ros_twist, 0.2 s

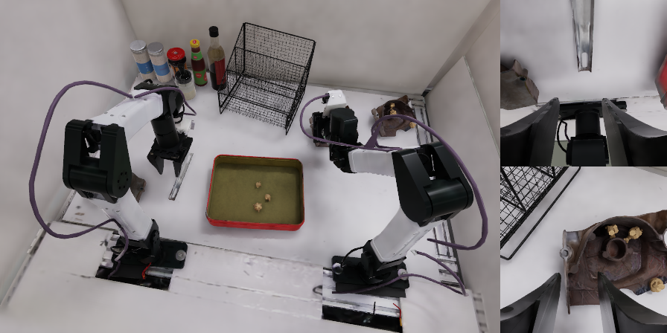R 429 -176 90, 90 14 -42, 21 -97 11, 40. L 225 278 90, -13 -1 -99, -15 -99 3, 45. Camera -171 22 826, 50 3 -86, 8 -100 2

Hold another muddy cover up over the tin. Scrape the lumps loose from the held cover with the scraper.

right_twist: {linear: {x: 0.000, y: 0.000, z: 0.000}, angular: {x: 0.00, y: 0.00, z: 0.00}}
right_gripper: {position: 0.040}
left_twist: {linear: {x: 0.000, y: -0.019, z: -0.018}, angular: {x: 0.02, y: 0.02, z: -0.01}}
left_gripper: {position: 0.044}
